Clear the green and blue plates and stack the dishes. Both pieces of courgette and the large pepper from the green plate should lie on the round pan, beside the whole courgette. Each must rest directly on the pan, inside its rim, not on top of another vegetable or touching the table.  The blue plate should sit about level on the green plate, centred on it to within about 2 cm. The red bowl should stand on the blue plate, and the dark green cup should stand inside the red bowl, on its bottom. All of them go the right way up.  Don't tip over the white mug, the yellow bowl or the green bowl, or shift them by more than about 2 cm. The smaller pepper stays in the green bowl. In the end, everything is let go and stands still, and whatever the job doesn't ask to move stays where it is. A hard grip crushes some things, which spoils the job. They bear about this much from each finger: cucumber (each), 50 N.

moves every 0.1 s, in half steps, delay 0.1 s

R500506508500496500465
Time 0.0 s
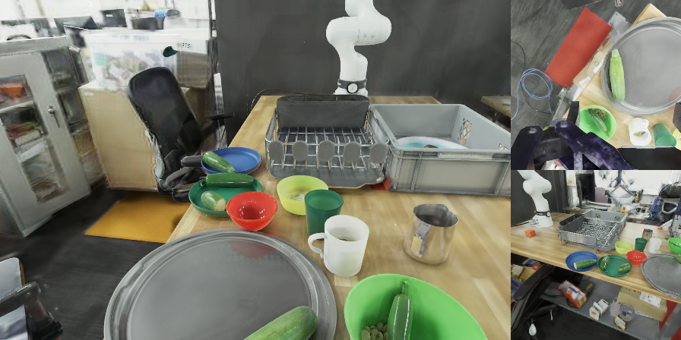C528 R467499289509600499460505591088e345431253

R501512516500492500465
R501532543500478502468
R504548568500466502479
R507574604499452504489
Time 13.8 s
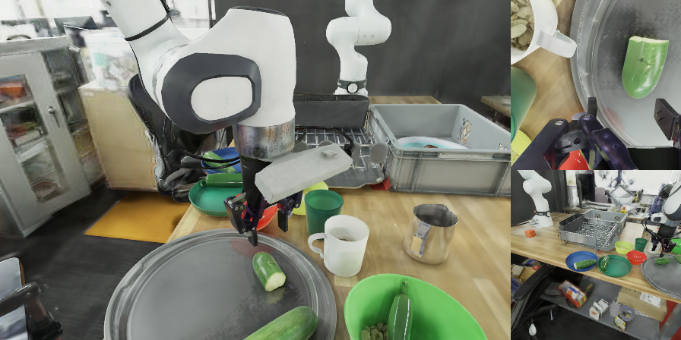C528 R497587356502600504417503444056e428439309

R432446639498434498500
R436470646496432497500
R442488647496430497500
R450508649496430497500
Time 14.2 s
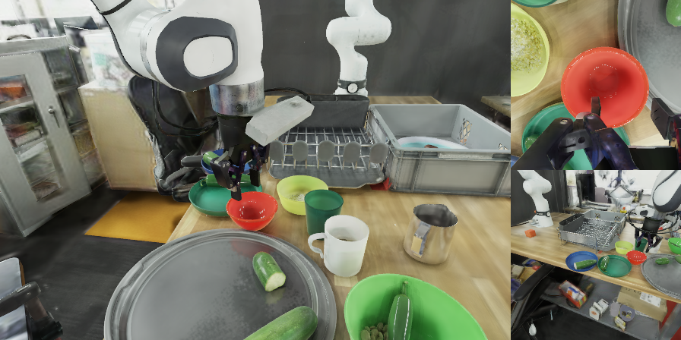C528 R487579380502600507440507420053e424438312

R456522650496430497500
R464532644496434497500
R467534636496438497500
R476532615496448497500
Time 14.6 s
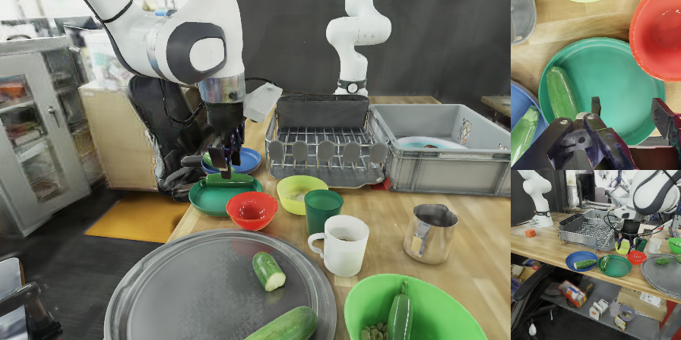C528 R478580404501599510472510405053e425444320

R481530600495454497500
R489524573495466497500
R492518558493476496500
R497510534493486496500
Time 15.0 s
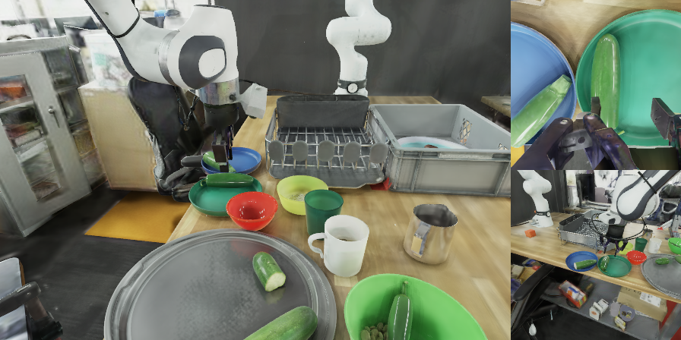C528 R474585420499599512493512401053e428453327

R498504520492492498500
R500500508492494498500
R500498498492496498500
R499496494492496498500
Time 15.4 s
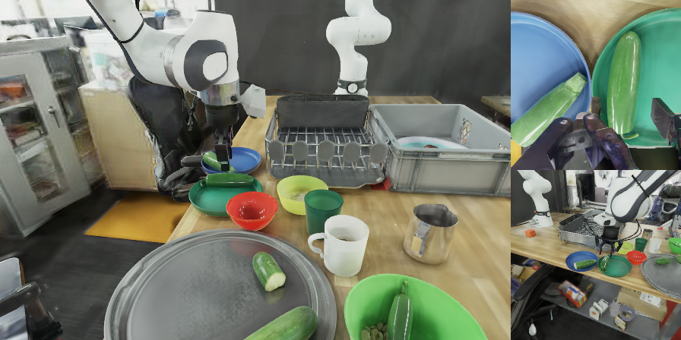C528 R474587424499599512497512401053e429457329

R498496491492496498500
R498496491492498498500
R496494491492498498500
R497494493493498496500
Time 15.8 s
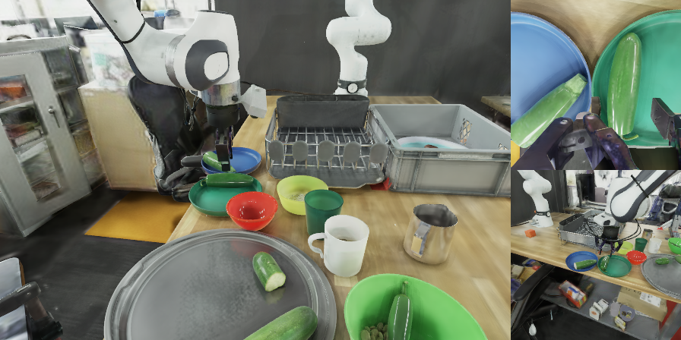C528 R474587424499599511497511401053e429457329

R497496495
R499496496
R501498496
R503498495
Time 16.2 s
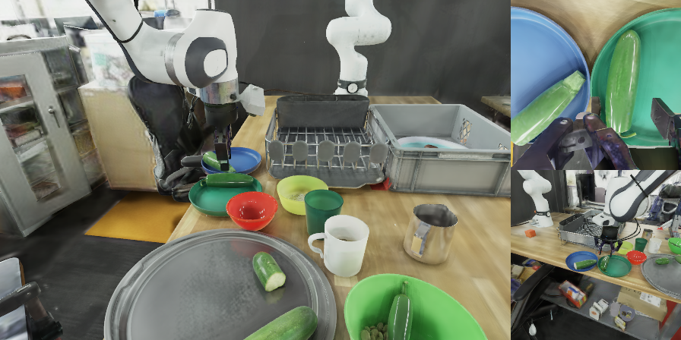C528 R474586424499600509499509400053e428457330

R503496495
R501496496
R500496498
R498496498
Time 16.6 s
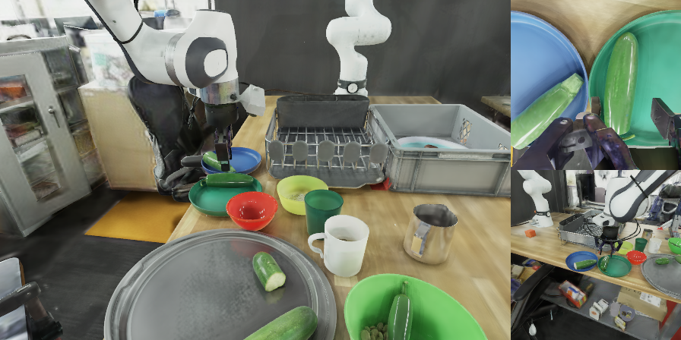C528 R474587424500600508498508400053e428457330

R498496498
R498496498
R498498498
R496498497
R497500495
R497500495
R499500496
R499500496
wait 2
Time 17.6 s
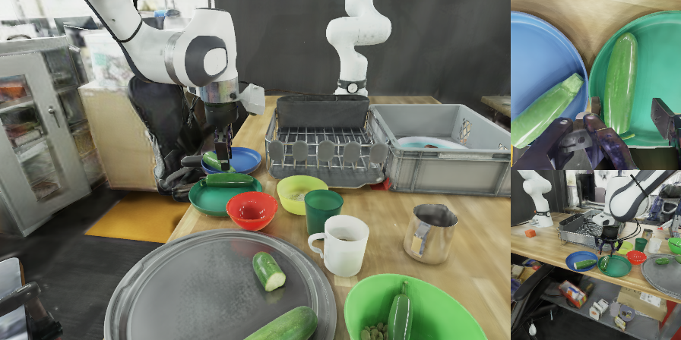C528 R474586423500600508498508400053e428457330

hold
hold
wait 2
R502510502502504500500
R502520502502506500500
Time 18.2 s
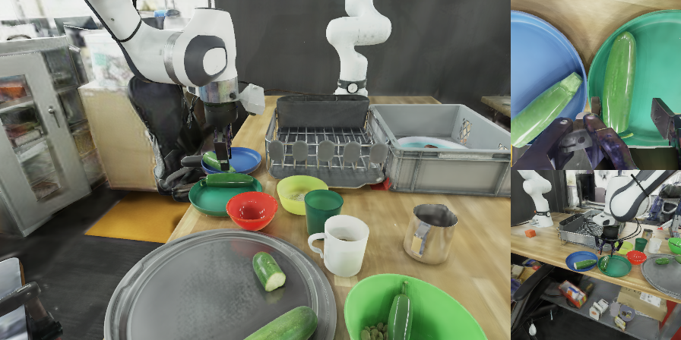C528 R474586423500600508498508400053e428456330

R502538502502510500500
R503554507502512500500
R506568511502512500500
R506578518504510499500
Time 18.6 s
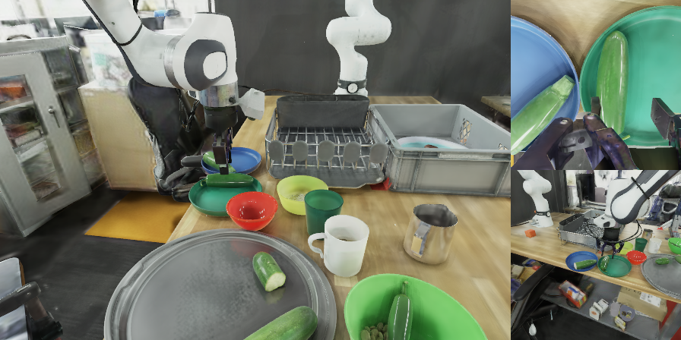C528 R474589421500600506493506400053e428457330

R508574522506506499500
R509564524507502497500
R511548527507502497500
R511540525
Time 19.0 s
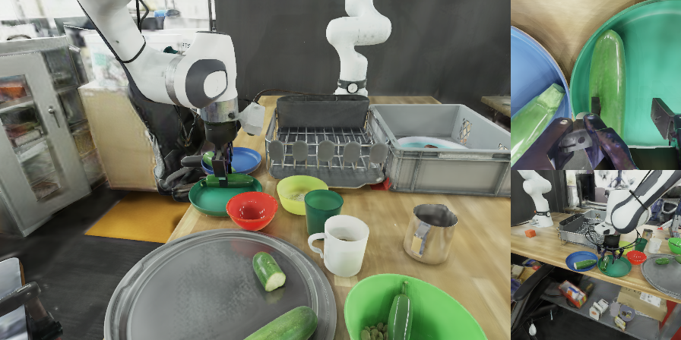C528 R473596420500600507491507401053e429461332

R512534521
R512532519
R512532519
R512530519
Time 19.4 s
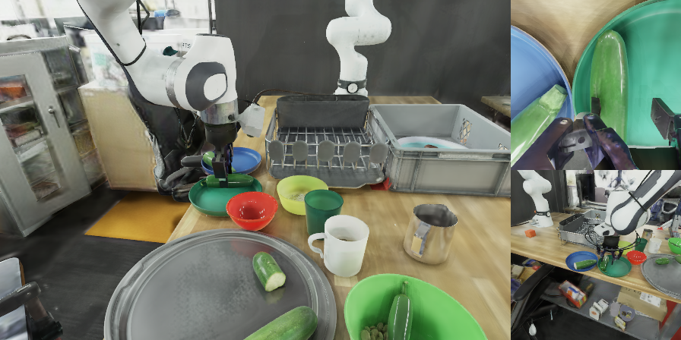C528 R473597421500600507490507401053e429462333

R512530519
R511528515
R508522512
R504508509
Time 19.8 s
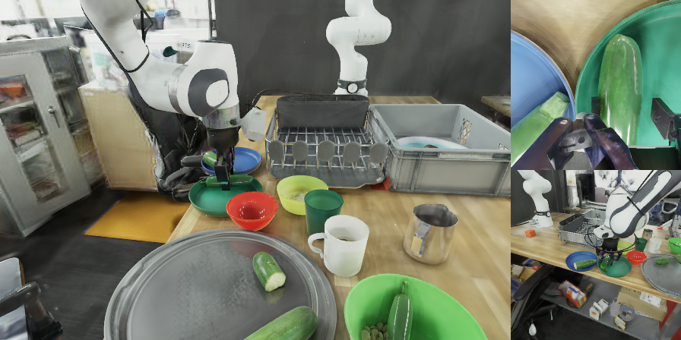C528 R474601422500600508490508401053e430464334

R502494509
R499490506
R498492502
R496492499
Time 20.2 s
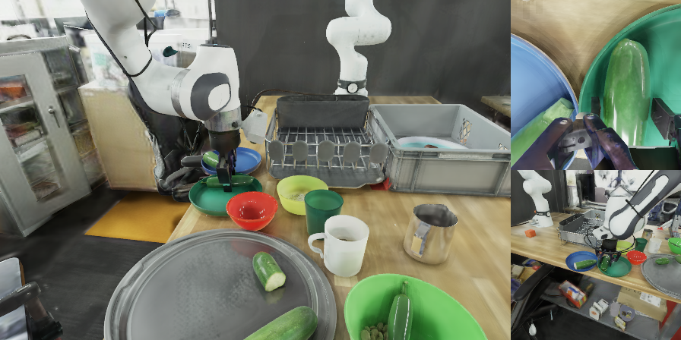C528 R475602423501600509490509401053e430466334

R496494497
R496494497
R496494497
R496494497
R496494497
R496494497
R496494497
R496494497
R497496495
R495498495
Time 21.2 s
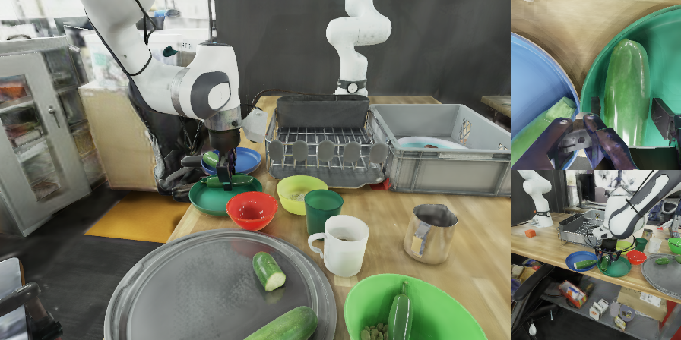C528 R475601424501600509490509401053e430466334

R495500495
R495500495
R497500495
R499500496
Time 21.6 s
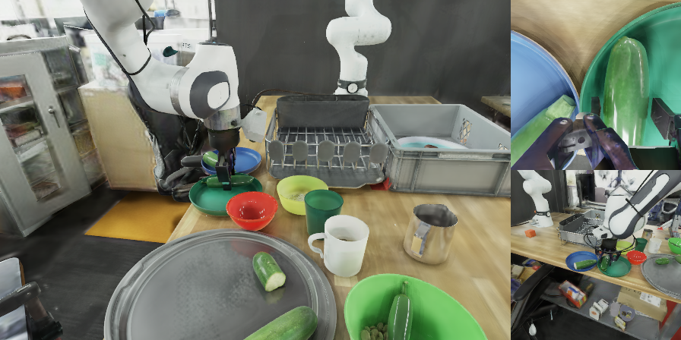C528 R474601423501600509490509401053e430466334

hold
hold
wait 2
R502500498500500500490
R502500498500500500490
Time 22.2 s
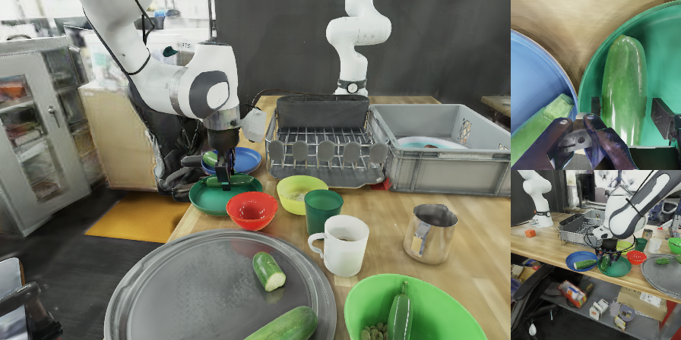C528 R474601423501600509490509401052e430465334

R502500498500500500486
R502498498500500500493
R500498500500500500485
R500498500500500500490
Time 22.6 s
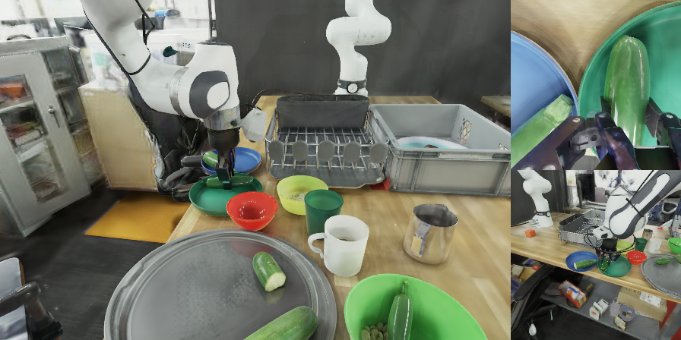C528 R474601423501600509490509401035e430465334

R500488500500500500477
R500478500500500500478
R498446491500500502478
R495416483498500502478
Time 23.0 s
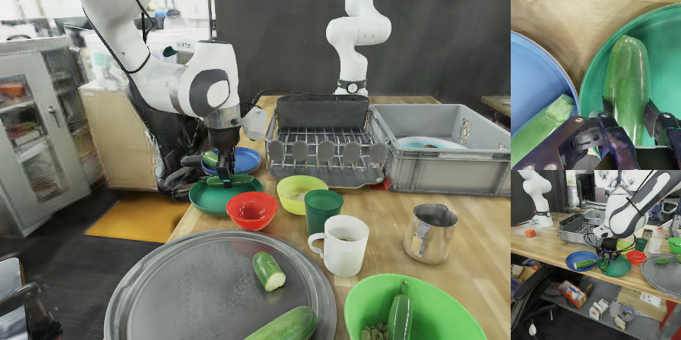C528 R475600423501600509490509401033e430464333

R490396449498510502490
R485386417498520502490
R474400370495530503490
R465416335495538505490
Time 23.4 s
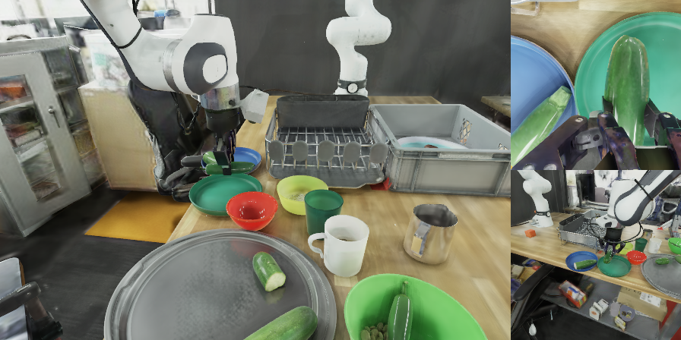C528 R476587417502600509484509402033e427454327

R460440312495542505490
R460456303497542504490
R462476304500544502490
R463488306500544500490
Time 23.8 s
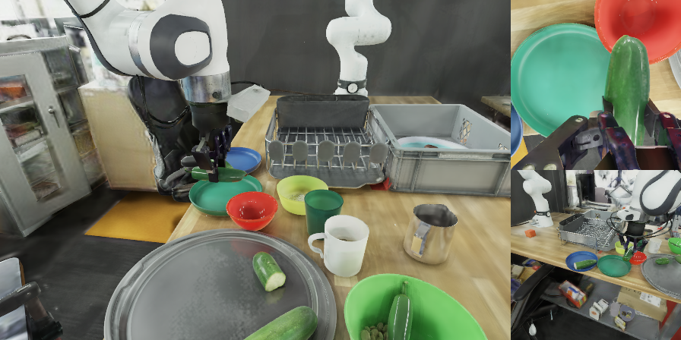C528 R471579390500600503465503406033e421438314

R466500311502544498490
R469508316502544498490
R474520325503544496490
R477528330501544496490
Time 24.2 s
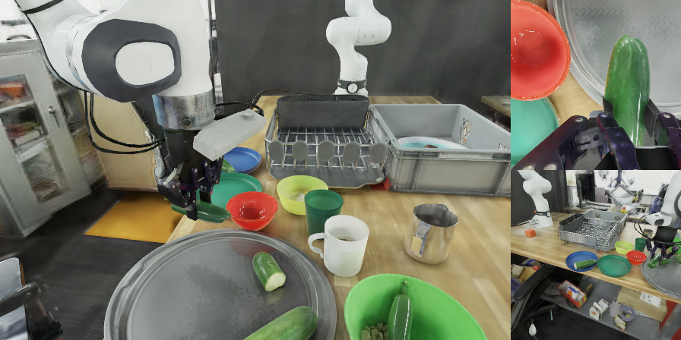C528 R466581360499600501445500417033e416429304

R482540351501542496490
R488548371501538496490
R496556405503532496490
R504564431503528495490
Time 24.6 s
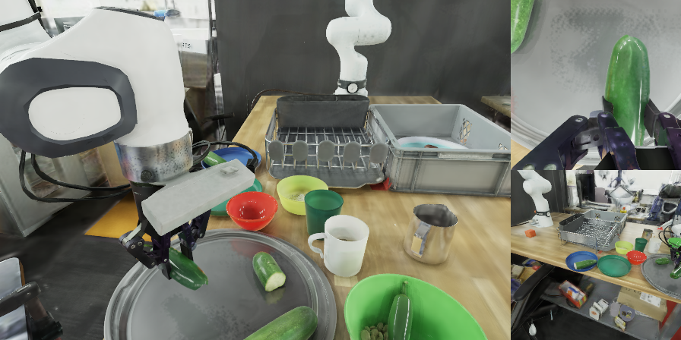C528 R461589334498600499429498430033e416427298

R513568466503518495490
R519570490503510496490
R523558507503506496490
R527544516
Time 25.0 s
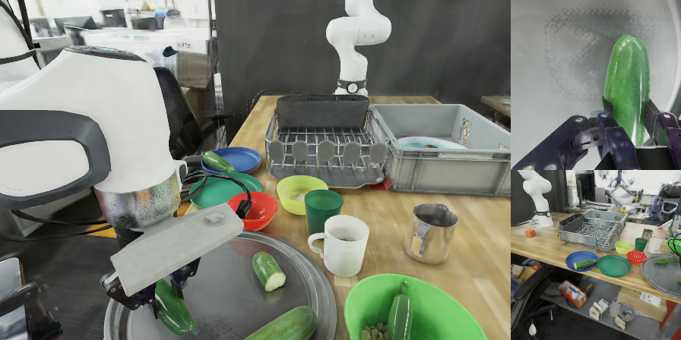C528 R458596325498600499423498436032e421430299

R533530519503502495490
R535518520503502495490
R535512520503502495490
R533510517
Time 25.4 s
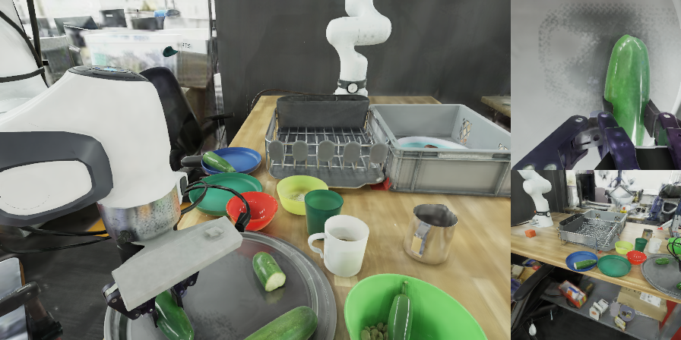C528 R458600325498600499423497437032e424433301

R533510517
R531510517
R526510514
R516510510
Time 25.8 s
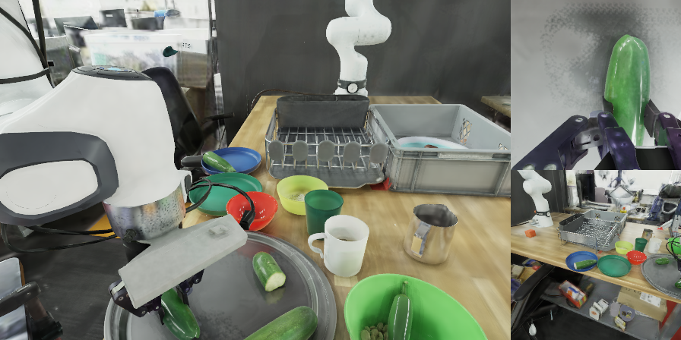C528 R460600327499600500422499437032e425433301

R509508506
R504504503
hold
hold
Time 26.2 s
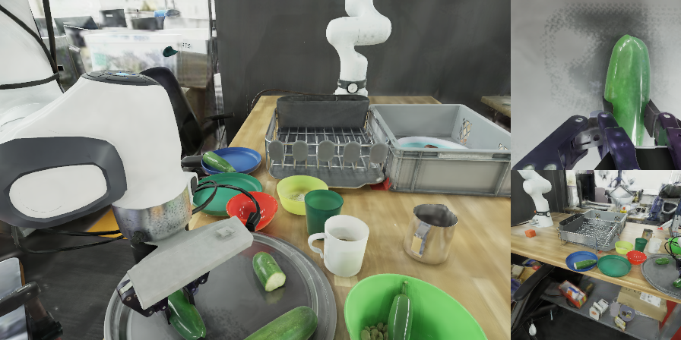C528 R462601327500600500422500438032e427435302

hold
R502500502500498500514
R502500502500498500514
R500500500500498500529
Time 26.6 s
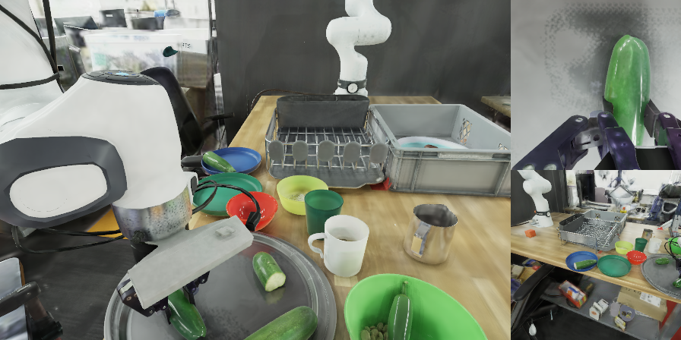C528 R462601327500600500422500438036e427435302

R498502500500498500522
R496490497500498500512
R496480497
R496450501
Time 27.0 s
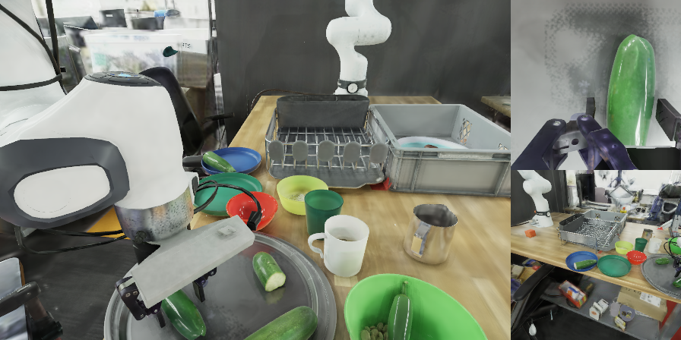C528 R462602328500600500422500437061e426435303

R497420505
R493394531
R488378555
R482380596
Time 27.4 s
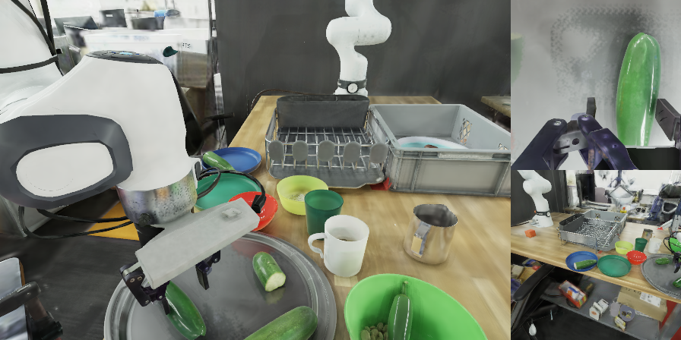C528 R465595331501600501423502436061e422431301

R481390627
R483412650497506504500
R487434657495506503500
R493456658495506505500
